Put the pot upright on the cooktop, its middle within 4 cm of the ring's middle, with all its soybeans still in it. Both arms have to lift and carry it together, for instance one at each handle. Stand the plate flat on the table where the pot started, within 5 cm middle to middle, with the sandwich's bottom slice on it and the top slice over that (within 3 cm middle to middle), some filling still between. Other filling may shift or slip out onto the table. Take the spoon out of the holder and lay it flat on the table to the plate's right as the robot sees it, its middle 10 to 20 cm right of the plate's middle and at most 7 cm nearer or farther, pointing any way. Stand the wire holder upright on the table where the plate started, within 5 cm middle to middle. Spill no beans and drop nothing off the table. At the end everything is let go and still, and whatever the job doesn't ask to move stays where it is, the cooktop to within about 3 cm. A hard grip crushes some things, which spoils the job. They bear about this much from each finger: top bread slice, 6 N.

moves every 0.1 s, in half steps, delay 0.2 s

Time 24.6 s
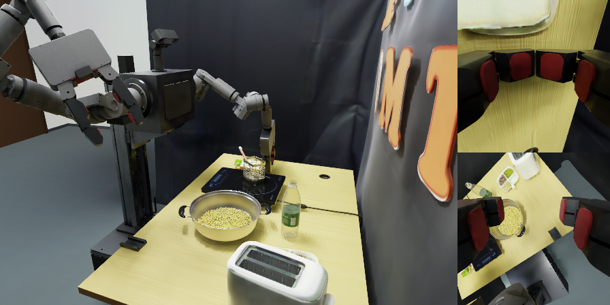C520 R420557450552583480424534445106e333517440 L559664628514592536533461586000e531570655

L500504500
L500510500
L500510500
L500510500e486536492
L500508500e483544489
L503504501
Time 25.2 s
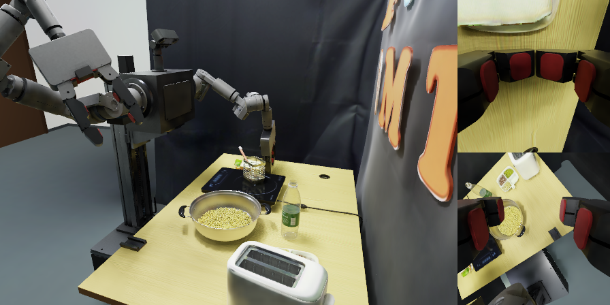C520 R420557450552583480424534445106e333517440 L560664628514592536532461587000e531571655

hold
hold
hold
hold
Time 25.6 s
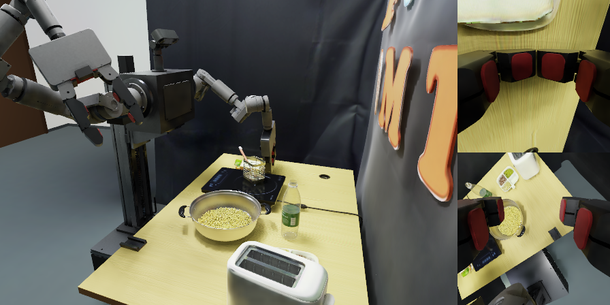C520 R420557450552583480424534445106e333517440 L560665628515592536532461586000e529575654

Le511472507
Le516460509
hold
hold
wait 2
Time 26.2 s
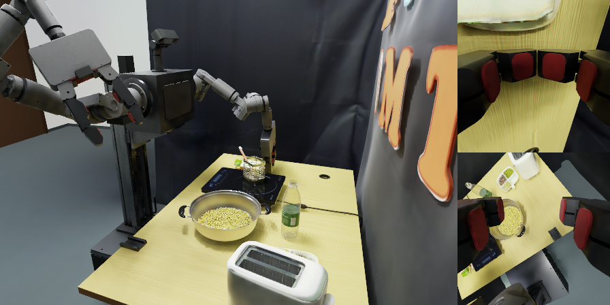C520 R420557450552583480424534445106e333517440 L560665628515592536532461586000e531571655

R509502507503500501500 L496494500
R518506515506500500500 L492486501
R541512530513498500500 L483490500
R559518544520498501500e499488513 L474498499e484542491
R575524560526498501500e503480514 L470502505499500503500e480556497
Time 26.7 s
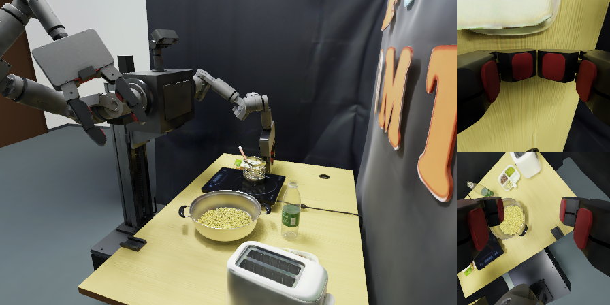C520 R423558453552584483424536446106e334516440 L558664628514592536532461586000e531572655

R589526567528498500500 L467502510
R592530570530498502500 L455502517495498504500
R592526570530496500500 L444504521493498505500e486552531
R592526570530496500500 L445504529492488503500e483552530
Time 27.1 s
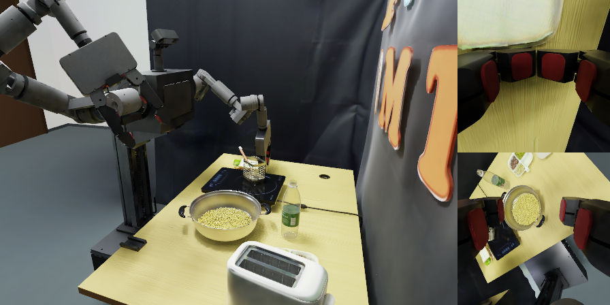C520 R440563465552586500425545452106e337512441 L552664629513593535532463587000e528580656

R592530570530498502500 L448504538494476502500
R592526570530498500500 L443502542496468501500
R591530569530498502500 L434502548498460501500
R590532569530496502500e556464494 L427502546501456502500
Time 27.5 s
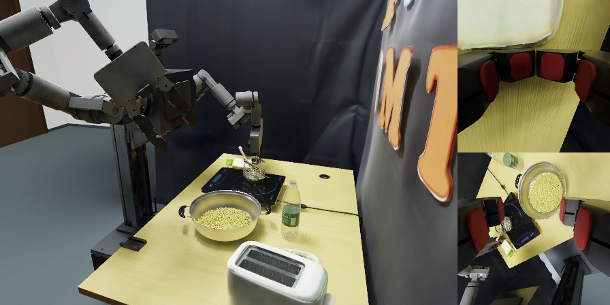C520 R459569480551584520426555461106e345506438 L540665636507595532521468592000e526589663

R588530570530496502500e562464494 L427500540501456502500e497512531
R587532574530498502500 L422500531500458500500e502506535
R548522542518500502500e545486490 L454500515500476500500e504498522
R548522542517498500500 L454502515501476502500
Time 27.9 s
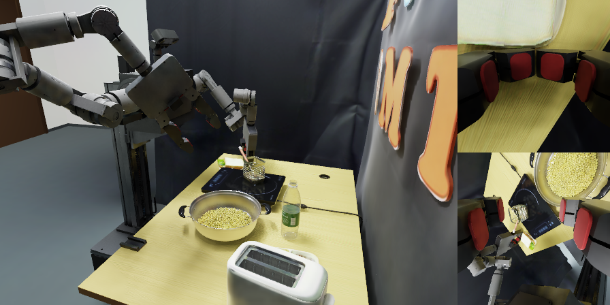C520 R478575495550577539426561473106e357500435 L525665645496595532490468594000e523595668

R564538568524496502500 L431500515500462500500
R570550581530496506500 L416500514500456500500e491516522
R562554582530496506500 L415500506501456502500e498506524
R556562584532496505500 L415500500501456502500
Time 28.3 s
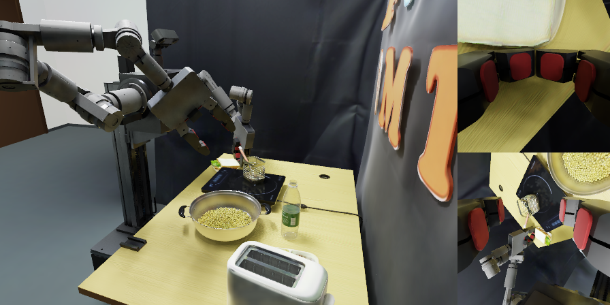C520 R490582508547571552425564482106e372498432 L512665648488595530467468589000e522597672

R550564584530496506500 L416500493503458503500
R543570587529494509500 L414498491506458504500e555418544
R535564577526494507500e604584464 L415494484508458505500e543430529
R526556565522496507500e584590469 L421492470505456507500e508486499
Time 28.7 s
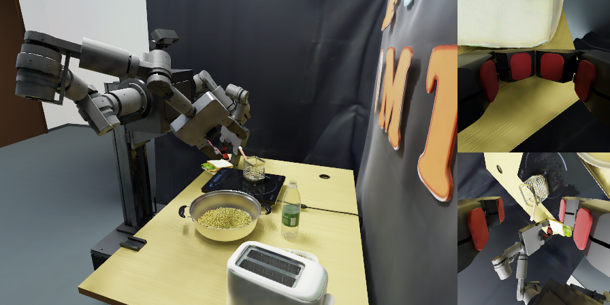C520 R502595526542559569423564492106e395505425 L493665647477594526442465573000e523595677

R519540544515498505500 L420494468506458511500
R510526528510498503500 L425494464508458510500e479540484
R503512514 L435496456505464507500e478540480
R501504502 L445498454502468506500
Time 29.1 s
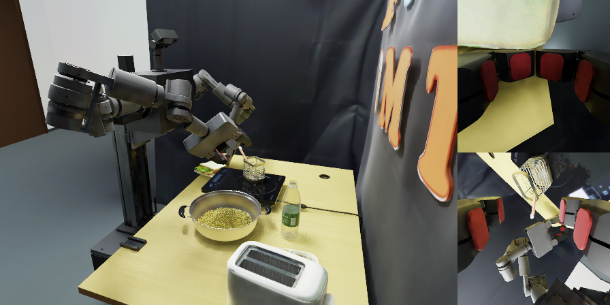C520 R507604538538551577421561499106e411519420 L477664642464591522424458549000e529587681

L459498447501478502500
L473498444500490500500
L473500427
L472500419e460540404
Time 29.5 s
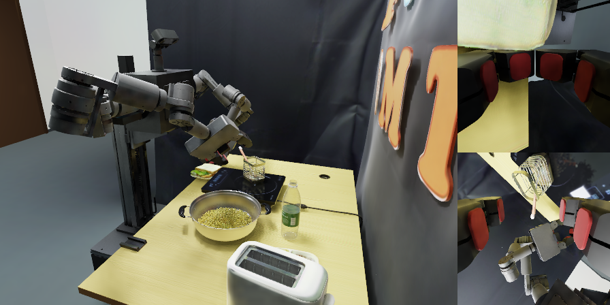C520 R507605538538550578421561500106e412521420 L466663632457589516417454532000e526591675

L468498414e447546398
L464500415
L467500416
L467500416e449510414
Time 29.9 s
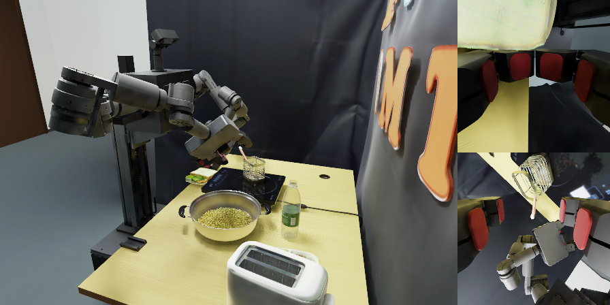C520 R507605539538550578421561500106e412521420 L461663615457589515417454531000e519596657

L469498417e444510416
L473500422
L479500444
L484498463
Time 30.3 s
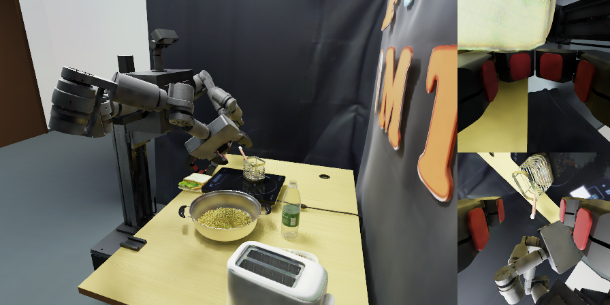C520 R507605538538550578421561500106e412521420 L454663598457589515417454531000e511597641

L491498482e483502483
L500500496e489506493
hold
hold
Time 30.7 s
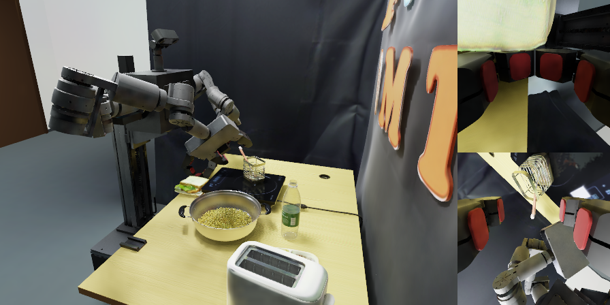C520 R507605538538550578421561500106e412521420 L452663591457589515416455531000e507595635

hold
R502504510 L505496513
R501506521 L510492526
R504514545 L510466528
R507520566 L509442524
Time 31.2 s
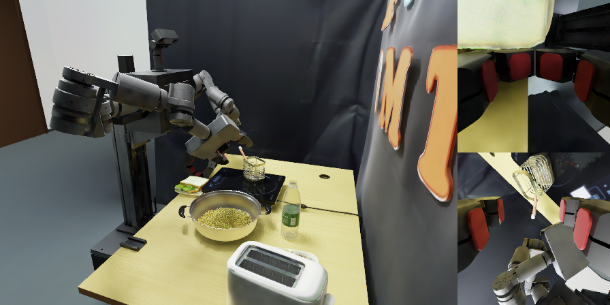C520 R508605540538550578421561500106e414521420 L452662592457589515417455532000e507595635

R506522574 L521428518499496498500
R507522572 L534426511496492495500
R506516551 L566440501493486492500e566436533
R502510533 L593452493491478488500e578430556
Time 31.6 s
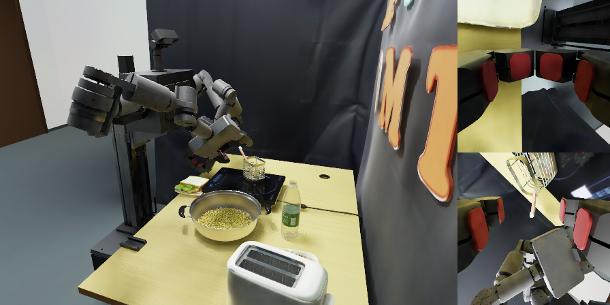C520 R509609553538550578421561500106e423521425 L455650597457589514416455530000e512591637

R503504514 L611452489488472485500
R501502504 L626450488487470481500
L627450487487468481500
L629448486487468481500e543442565
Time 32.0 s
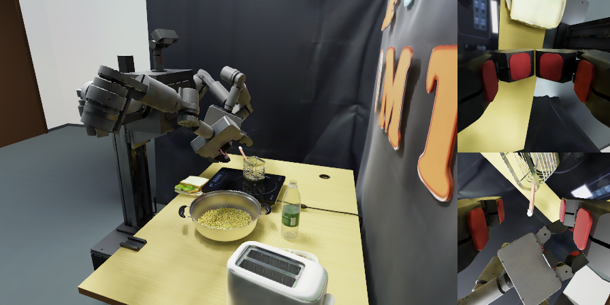C520 R510611559538550578421561499106e429521428 L475639596464593500408465518000e524580646

L629448486487468481500e538444563
L629448486487468481500
L632448488487468481500
L631448486485468482500
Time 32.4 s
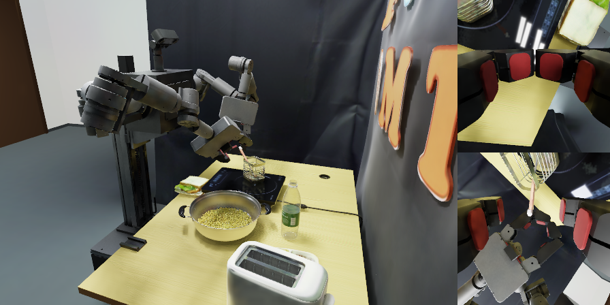C520 R510611559538550578421561499106e429521428 L503628593479596484402478499000e532569658

L627448485485468482500
Re498508494 L629448486487468483500
Re498508494 L627448487487468483500
L623450487487470481500
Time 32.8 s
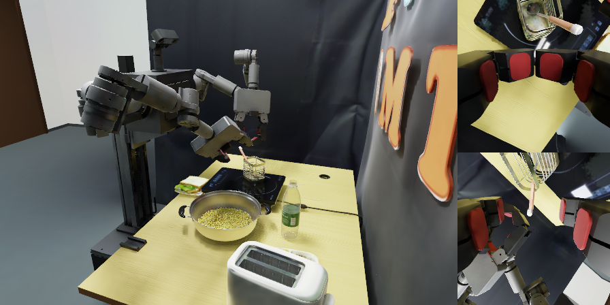C520 R510611559538550578421561500106e429521428 L530618590497596472403490477000e535563666

L601460490488476485500e499500498
L585466492490480489500e498506488
L554480495495486493500
L533486496497492497500
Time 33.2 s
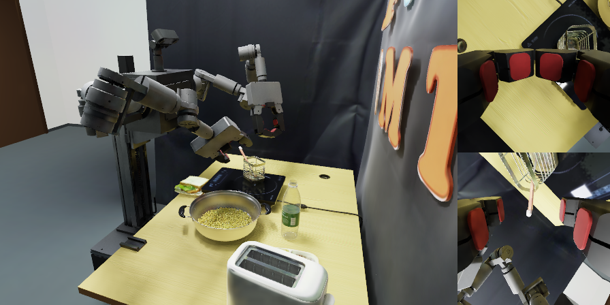C520 R509612559538550578421561499106e429522427 L554608588515592464409498458000e536560669

L515494499
L504498499e497504492
Le499504492
hold
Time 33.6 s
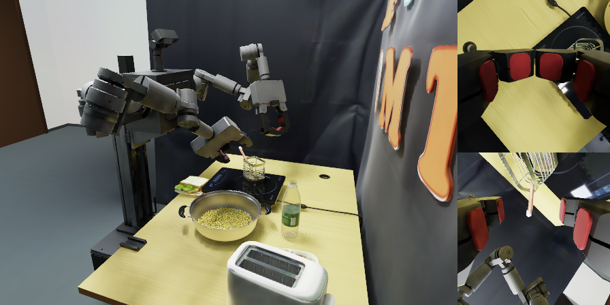C520 R510612559538550578421561499106e429522427 L559606587518591463411499454000e535560668

hold
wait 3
R509506512501502502495
R515512524501502502495
R520520537501500502493
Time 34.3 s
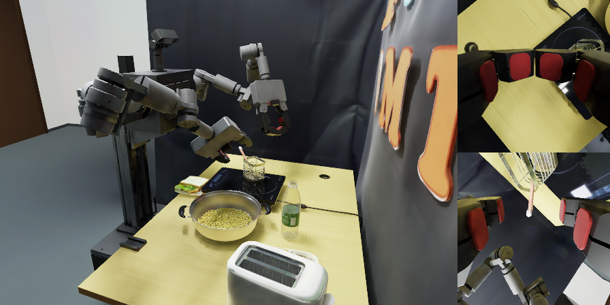C520 R510612559538550578421561500099e430523428 L560606587518591463411499454000e535560667

R525526544501500502493
R523524545501500502493
R519522540501500502493
R514518527500500500493
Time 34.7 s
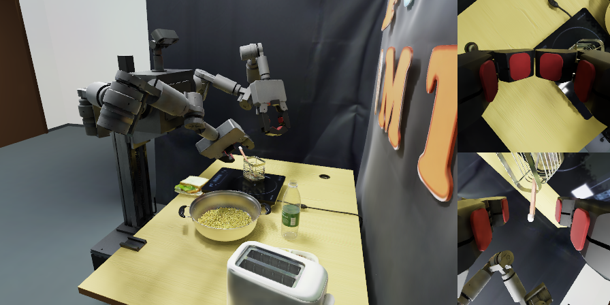C520 R514616567538550578420560500080e437525433 L560606587518591463411499454000e535560667

R510512520500500500493
R505508513500500500493
R502504506500500500493
R502504506500500500493
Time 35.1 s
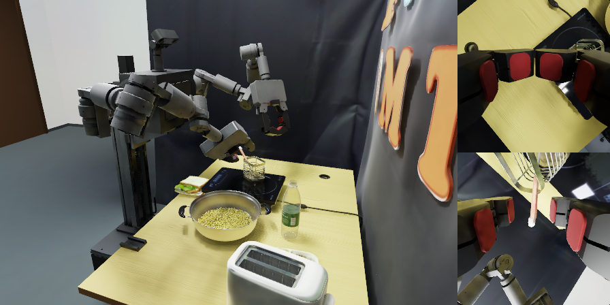C520 R517619572538550578420560501051e443527438 L560606587518591463411499454000e535560667

R503504508500500500493
R503506508500500500494
R505506507500500500493
R503504503500500500495
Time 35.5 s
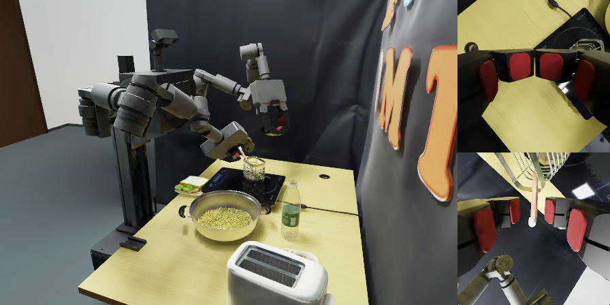C520 R518620574538550578420560501028e444528439 L560606587518591463411499454000e535560667

R501500502500500500493
R500500500500500500496
hold
hold
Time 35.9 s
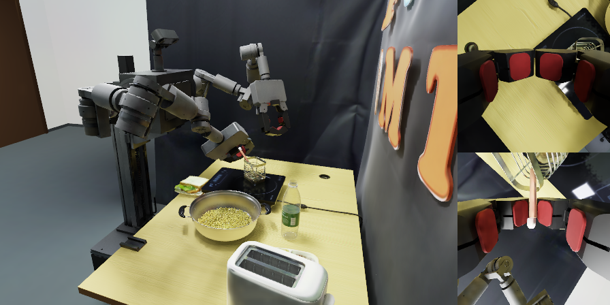C520 R518620575538550578420559501003e445528439 L560606587518591463411499454000e535560667

R500500500500500500507
hold
R500500500500500500507
hold
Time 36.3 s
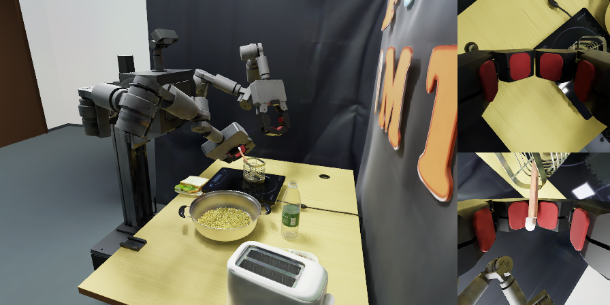C520 R518620575538550578419559501001e445528439 L560606587518591463411499454000e535560667

hold
R493490505 L501500502502500499540
R486478509 L501500502500500500540
R478460515 L500500500500500500540
R473448519 L500500500500500500540
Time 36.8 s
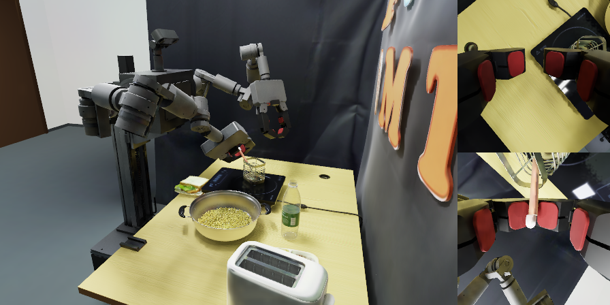C520 R518619575538550578420560501001e445526440 L560606587518591463411499454025e535560667

R483430513 L500500500500500500540e497510486
R493416505 L500500500500500500533e497510486
R494410496497500499500 L500500500500500500539
R495412487495498498500 L500500500500500500510
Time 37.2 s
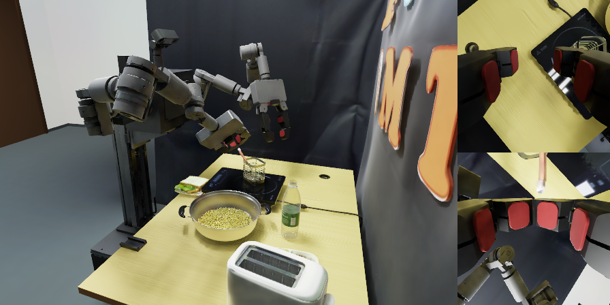C520 R513607578537550578419559501001e440515442 L560605587519591463411499454085e535560666

R486440462488494496500
R478468440482492492500e437466479
R467496412476486492500e436488460
R465514387471480491500
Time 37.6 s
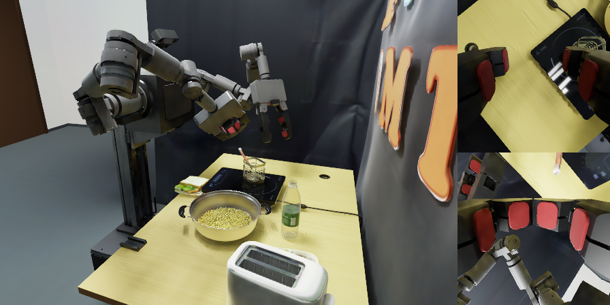C520 R511592573537554576421561495001e430501443 L560605587519591463411499454106e535561666

R460526380471476491500 L491502493
R458534379472474493500 L482502485
R457538377471474496500e464498483 L460506466
R458540379471474496500e469488497 L441508449
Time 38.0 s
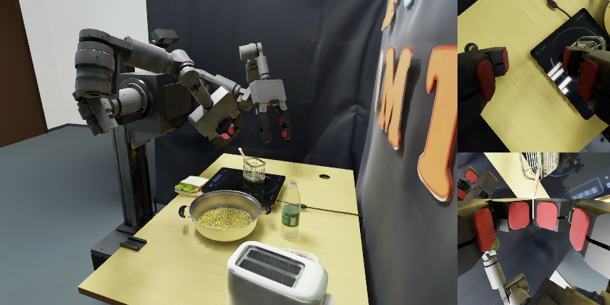C520 R502596550529566569428562470001e418501435 L559605586519591463411499454106e535561664

R455538384473472495500 L420510434
R456538380473472495500 L407512421
R455540378471472496500 L414510429
R456540382471474496500e479482508 L430508443
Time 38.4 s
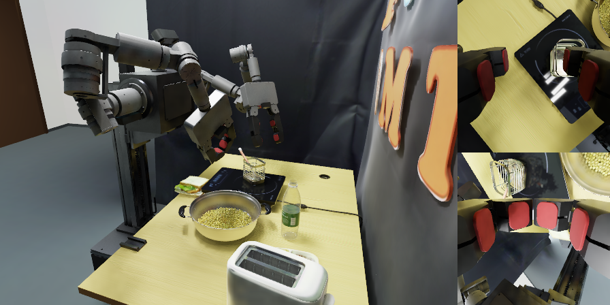C520 R493604525518579558439556444001e412501432 L545607575519591463411499454106e532562654

R456538380471474496500e478478510 L453506460
R454536383473472495500 L474502476
R456540380471472496500 L488502490e502488499
R458538381471474496500 Le507488508
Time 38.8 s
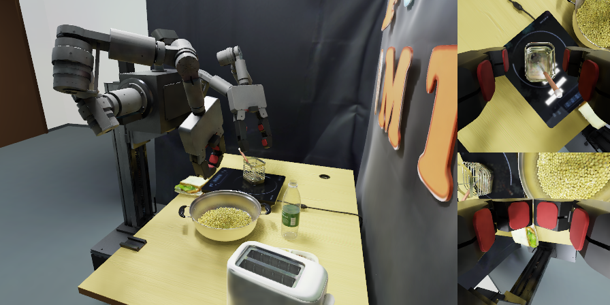C520 R484612500511589544455544422001e407499431 L532609564518591463411499455106e528562643

R456538380473474495500
R455540378473472495500
R456540380471472496500
R458538379471474496500
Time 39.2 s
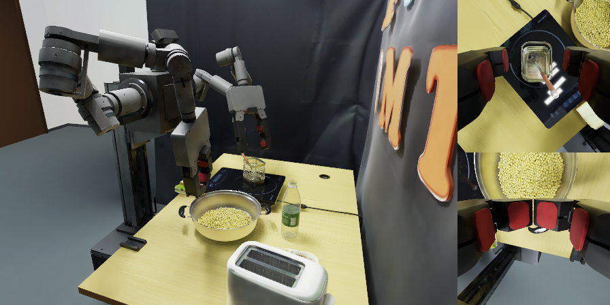C520 R475621474507596526473527407001e401500429 L530610563518591463411499454106e528561643

R460540387473476495500
R463542394475476494500e454530474
R474560424482482496500e471536472
R483580449489490498500
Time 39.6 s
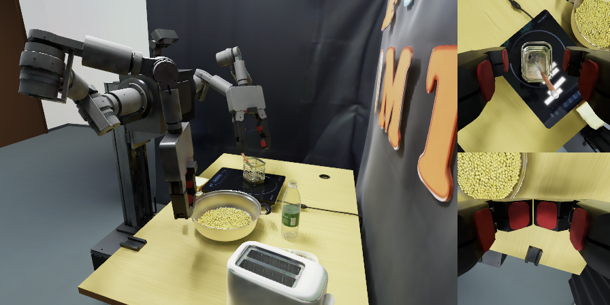C520 R466629450507599507493508401001e394503426 L530610563518591463411499454106e528561643

R493590475495496498500
R495598493
R502578499
R503558501
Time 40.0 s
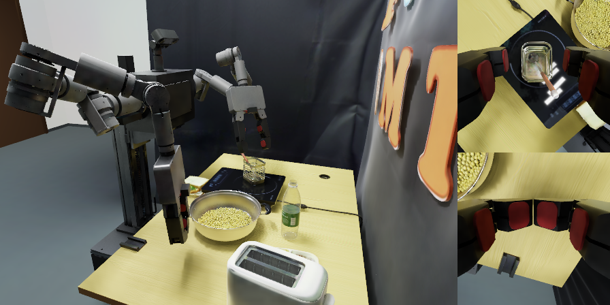C520 R463646441509600500500500400001e392509422 L530610563518591463411499454106e528561643

R500540500
R498530501
R500514500
hold
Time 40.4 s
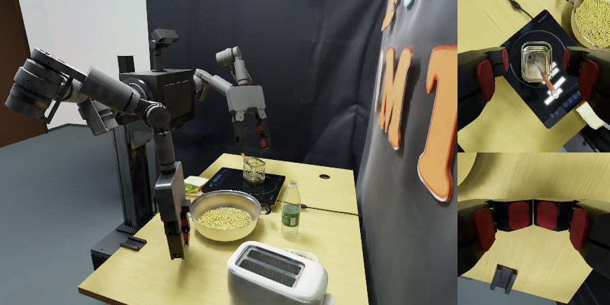C520 R463658441509600500500500400001e396512420 L530610563518591463411499454106e528561643

hold
hold
R500486500500500500540 L508494505
R499472498500500500540 L517490513
R502440499500500500540 L543482529500496500500
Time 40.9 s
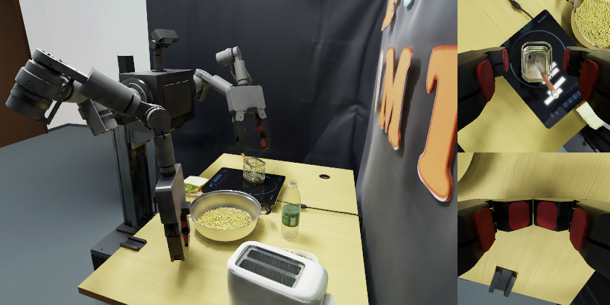C520 R462658441509600500500500400011e396512420 L530610563518591463411499454106e528561644

R503414503500500500540 L560476542
R509402518504504500540 L584480561500494500500
R510404533510508503528 L598486568
R526428565518516504514 L592496564502494499500
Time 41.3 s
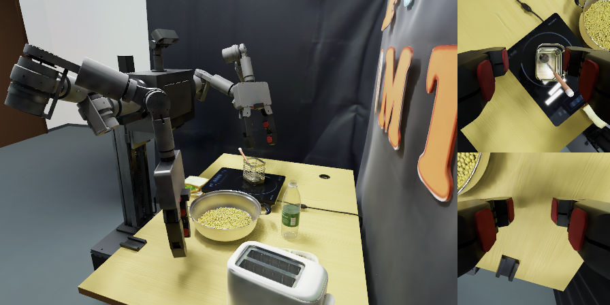C520 R463645441509600501499501400086e393509422 L541606570518591463412498452106e531559650

R534458587524522506500 L574506551
R541472604528526507500 L552508536e503518525
R543478610531528508500e548508502 L529506521498498501500e498520507
R545478616533528507500e548512502 L512504510
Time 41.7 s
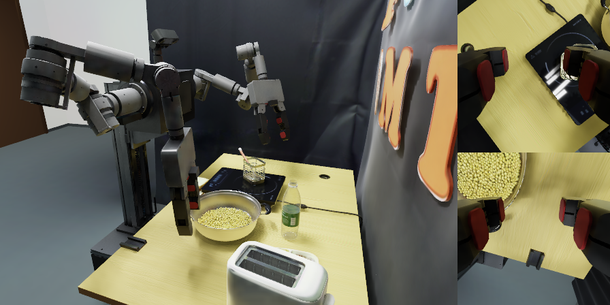C520 R469631455507599513486514402106e397505424 L559605582521591464414500449106e534559661

R545480616533528507500 L503502503
R546480613533530507500
R547478615531530508500
R546478613531528508500e533498513
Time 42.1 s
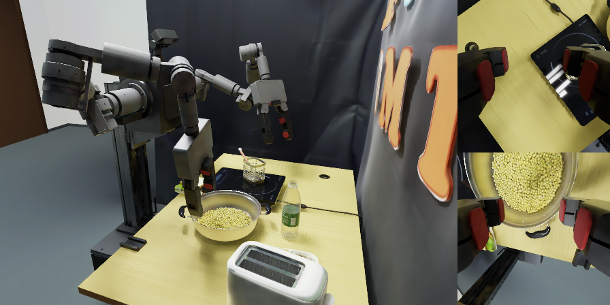C520 R478627479507594535465535413106e406507425 L561605584520591464414499449106e534561662

R545480611532528505500e528498513
R545480611532530505500
R546478613531530508500
R547478615531528508500 Le496506489
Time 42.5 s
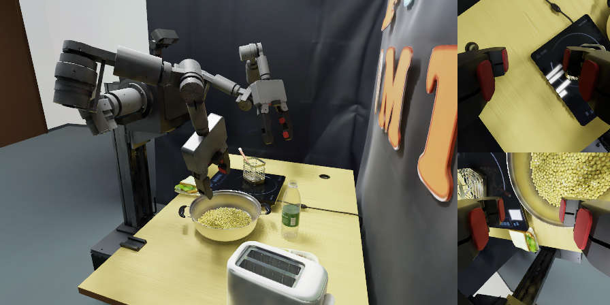C520 R489622503512584553446551433106e413508427 L561605584520591464414499449106e534561662

R545480611533528507500 Le496506489
R546480613533530507500
R548480612531530508500
R545480609530528506500
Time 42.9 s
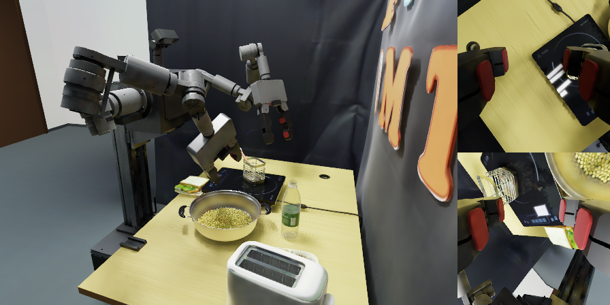C520 R499618527521570568431560459106e418511427 L562605584521591464414499449106e534561661

R543482604530526506500
R540484585525522506500
R531486572519520506500
R519492546512514504500
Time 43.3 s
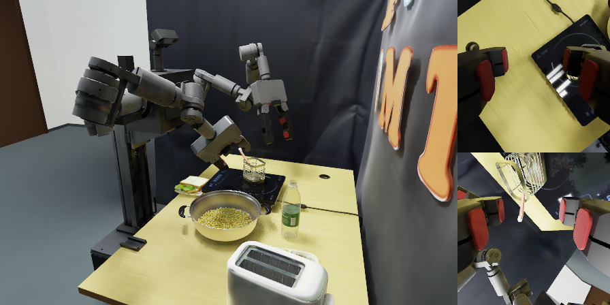C520 R508614549532556576423562487106e425517428 L561605584521591464414499449106e534561661

R510496526507506502500e511528494
R503498514e503524490
R501498504
hold
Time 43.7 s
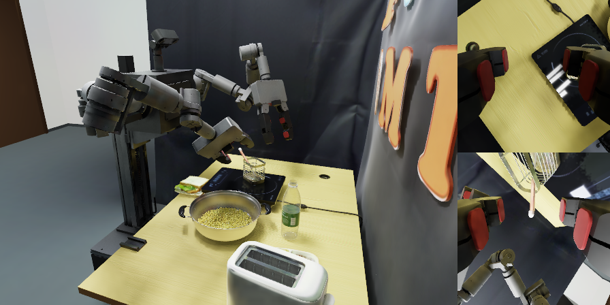C520 R511612558537551578420560499106e429522428 L561605584521591464414499449106e534561661

hold
hold
R507510514503502501460
R514520527503502501460
R518528536501502502460
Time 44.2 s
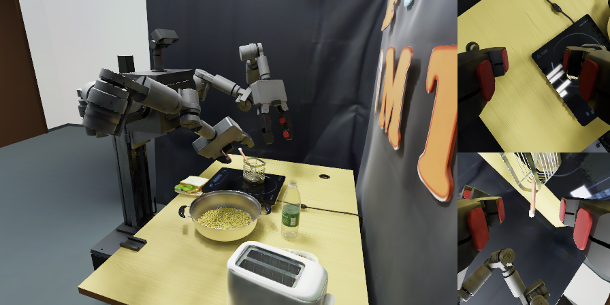C520 R512612559538550578421561499079e430523428 L561605584521591464414499449106e534561661

R519530540501502504460
R516528537501500504494
R512522532501500502482
R511516524
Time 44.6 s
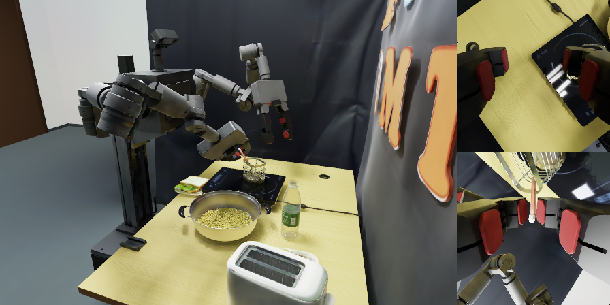C520 R515618566538550578420559501015e438527433 L561605584521591464414499449106e534561661

R508510516
R503506508
R501502504
hold
